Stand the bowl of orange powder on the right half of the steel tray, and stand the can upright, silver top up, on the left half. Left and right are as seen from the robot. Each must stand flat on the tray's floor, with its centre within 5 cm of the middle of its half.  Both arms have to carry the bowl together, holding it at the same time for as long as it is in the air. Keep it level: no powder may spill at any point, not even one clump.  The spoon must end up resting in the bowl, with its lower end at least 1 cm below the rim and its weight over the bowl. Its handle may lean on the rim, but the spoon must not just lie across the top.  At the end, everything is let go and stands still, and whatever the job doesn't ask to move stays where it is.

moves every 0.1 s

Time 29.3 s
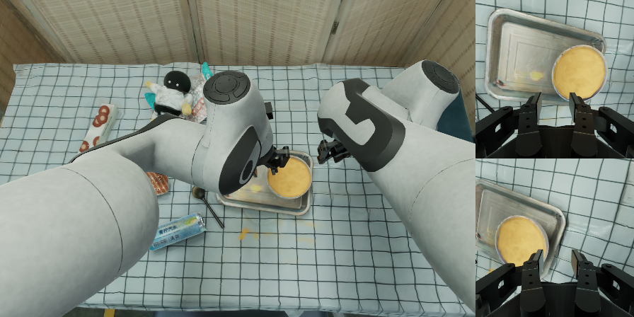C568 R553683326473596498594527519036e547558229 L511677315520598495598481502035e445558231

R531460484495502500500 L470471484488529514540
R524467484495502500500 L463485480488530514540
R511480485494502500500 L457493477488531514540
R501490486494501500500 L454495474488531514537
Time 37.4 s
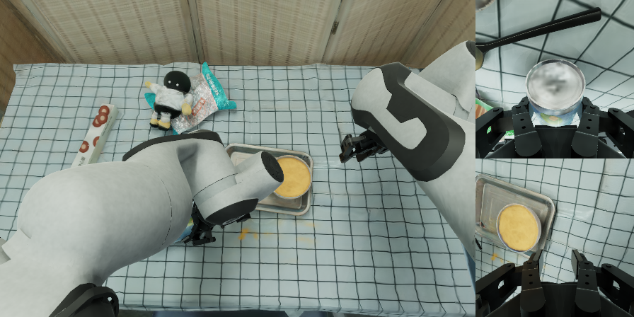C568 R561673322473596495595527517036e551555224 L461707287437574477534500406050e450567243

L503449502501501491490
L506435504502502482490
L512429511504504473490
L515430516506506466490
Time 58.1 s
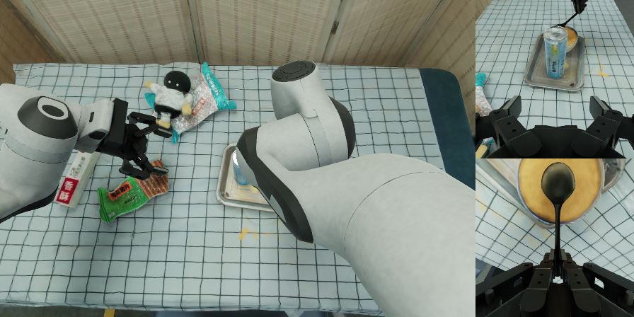C568 R540683305525592469577501564006e540557226 L458672324575567500500500400084e420556230

R499522505
R499523508
R499522509
R499522509
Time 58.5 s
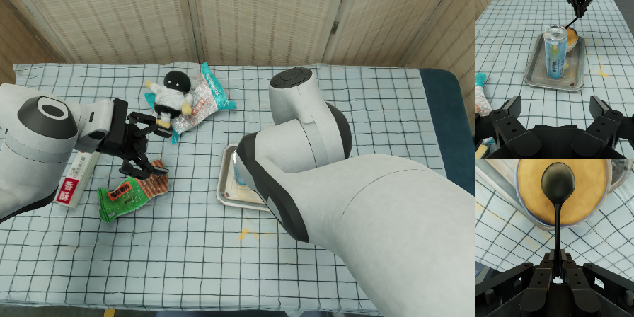C568 R540687304526592469576501565006e539558228 L458672324575567500500500400084e420556230

R499521509
R499518509
R499517509
R499516509
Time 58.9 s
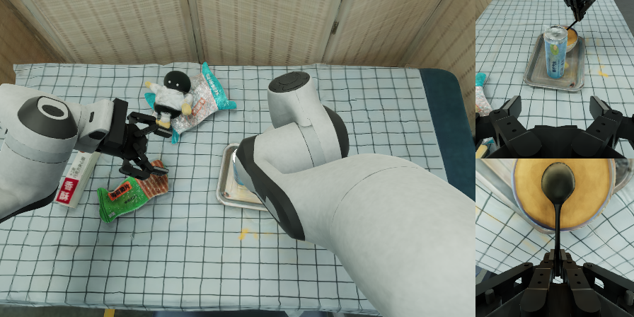C568 R540689305526591469576500565006e539559229 L458672324575567500500500400084e420556230

R498514509
R498513509
R498512508
R499511509
R499511509
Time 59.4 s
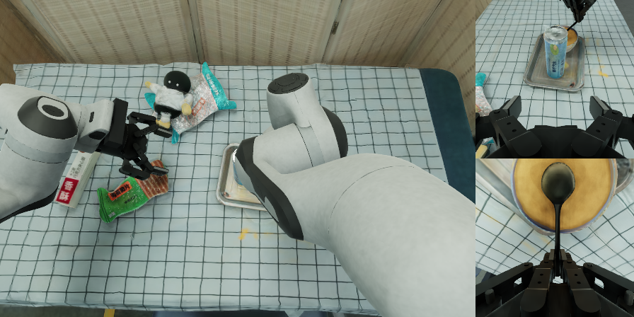C568 R540690305526592469576500565006e538560230 L458672324575567500500500400084e420556230

R499511509
R499510507
R499507505
R498504503
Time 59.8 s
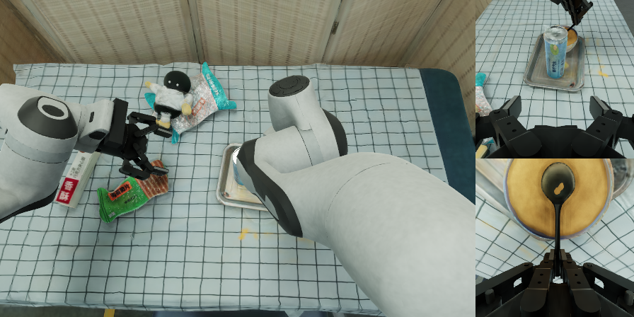C568 R540693306526592471576499565006e538561231 L458672324575567500500500400084e420556230

R497500503
R497498503
R498497502
hold
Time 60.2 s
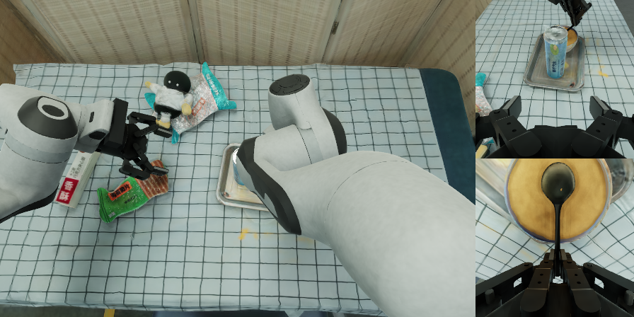C568 R539693307525593471577500564006e538561231 L458672324575567500500500400084e420556230

hold
R501500498
R501500498
R501500498
R501500498
R501499498
R501499498
R501499498
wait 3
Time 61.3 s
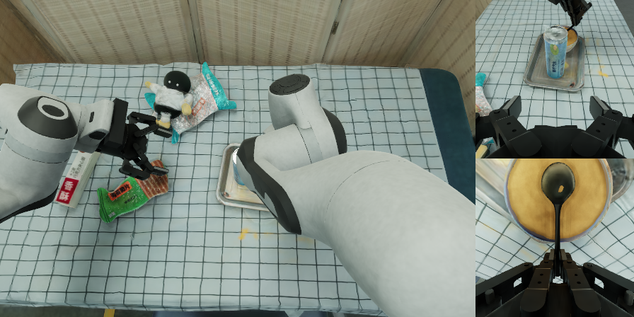C568 R539693307525592471577500564006e538561232 L458672324575567500500500400084e420556230

hold
hold
R500499500499499500526
R500499500499499500526
R500499501499499500525
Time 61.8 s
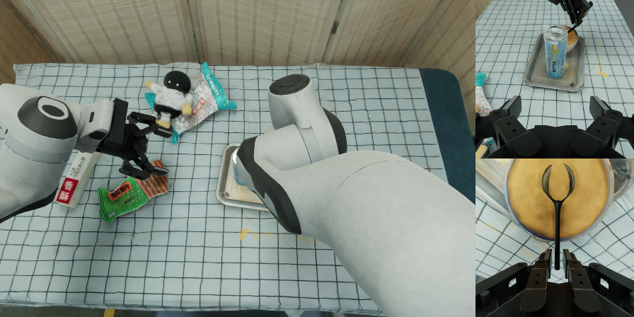C568 R539693306525592470577500564016e538561232 L458672324575567500500500400084e420556230

R500499501500499500516
R500500501500500500508
R500500501
R499499501
R499498501
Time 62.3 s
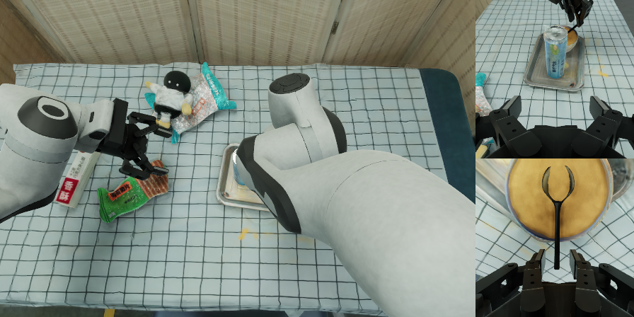C568 R539692307525592470577500564032e538561232 L458672324575567500500500400084e420556230

R497491504
R496484505
R492473509
R489463511
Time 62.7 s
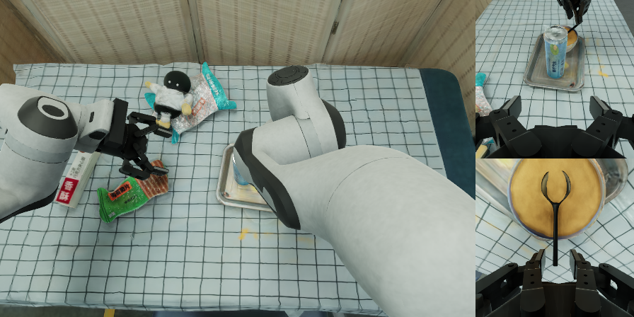C568 R539690308525592469577500564032e538561231 L458672324575567500500500400084e420556230

R487455512
R487451513
R489456510
R491463508
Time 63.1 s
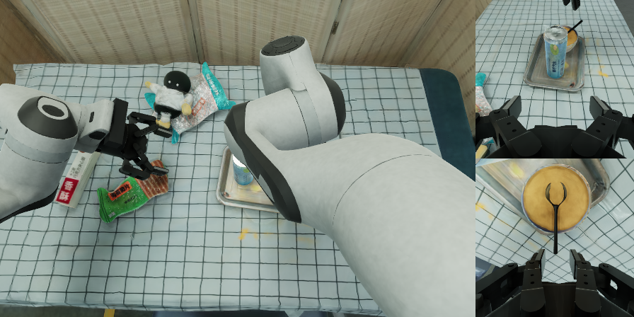C568 R535676313525592470577501564032e539559229 L458672324575567500500500400084e420556230

R494476504
R496486501
R497494499
R498497497
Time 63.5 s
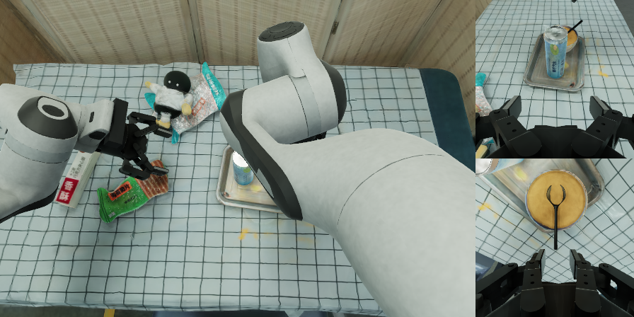C568 R534671314525592470577501564032e539559228 L458672324575567500500500400084e420556230

R499498497
R499498498
R499498498
R499498498
R499498498
R499498498
R500498498
R500498498
R500499498
hold
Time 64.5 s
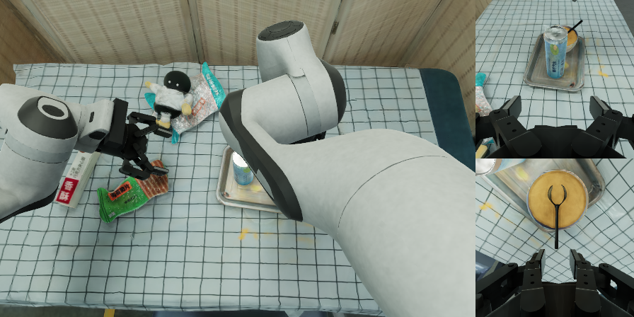C568 R533671314524592470577501564032e539558228 L458672324575567500500500400084e420556230

R500501498
R501501498
R501501498
hold
hold
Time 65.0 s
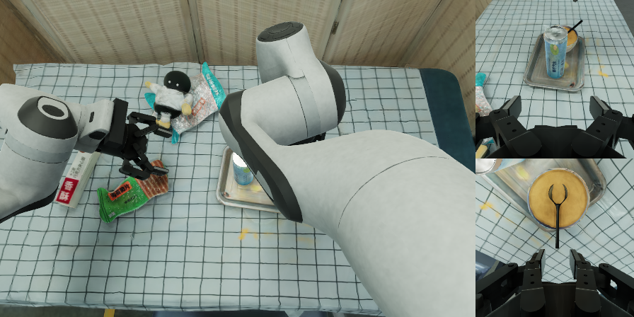C568 R533671314524592469577501564032e539558228 L458672324575567500500500400084e420556230

hold
hold
hold
hold
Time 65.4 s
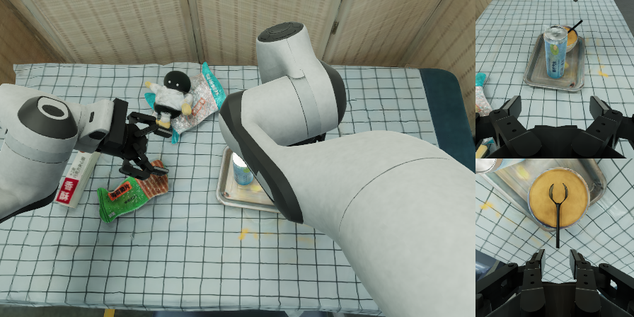C568 R533671313524592469577501564032e540558227 L458672324575567500500500400084e420556230

hold
hold
hold
hold
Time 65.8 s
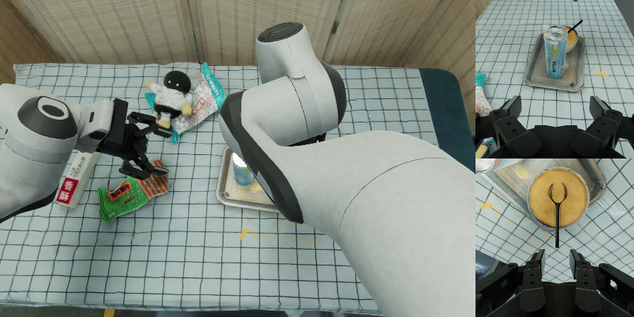C568 R533671313525592470577501564032e540558227 L458672324575567500500500400084e420556230

hold
hold
hold
hold
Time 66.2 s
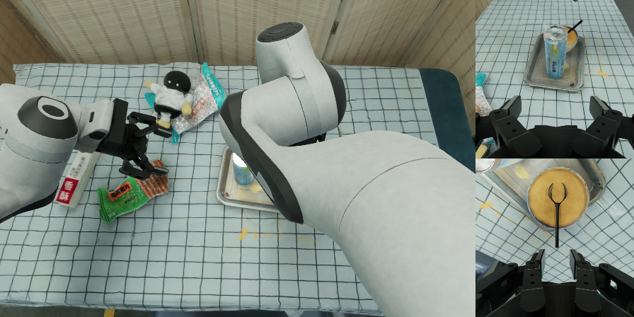C568 R533670313525592470577500564032e539558227 L458672324575567500500500400084e420556230

done
